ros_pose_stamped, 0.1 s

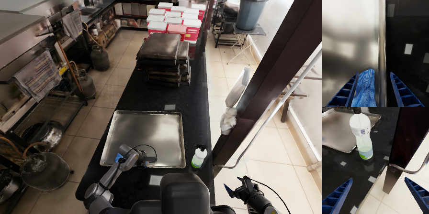R 244 -416 204, 76 31 -57, 37 -93 -1, 101. L 432 133 87, 21 -35 -91, -97 6 -24, 58. Camera -61 57 1240, 67 -3 -74, -3 -100 2
right_pose: {position: {x: 0.2444, y: -0.4162, z: 0.2041}, orientation: {x: -0.872, y: -0.164, z: -0.453, w: 0.090}}
right_gripper: {position: 0.1010}
left_pose: {position: {x: 0.4317, y: 0.1330, z: 0.0873}, orientation: {x: 0.656, y: -0.725, z: 0.204, w: 0.041}}
left_gripper: {position: 0.0583}

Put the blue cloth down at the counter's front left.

left_pose: {position: {x: 0.4659, y: 0.1807, z: 0.1021}, orientation: {x: 0.687, y: -0.716, z: 0.119, w: 0.038}}
left_gripper: {position: 0.0853}
